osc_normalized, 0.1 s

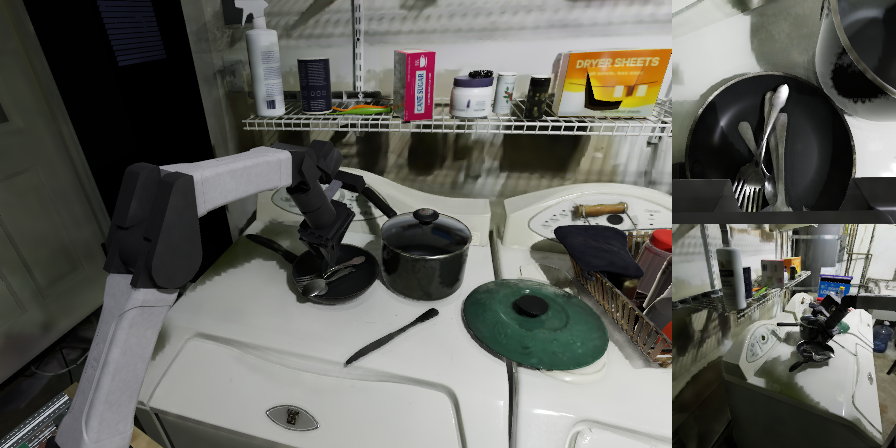R 503 -34 100, 45 -8 -89, -18 -98 0, 26. Camera -14 -373 542, 74 44 -50, 49 -87 -5

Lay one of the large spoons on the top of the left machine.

[0.001, -0.001, 0.004, -0.001, -0.005, -0.002, 0.29]
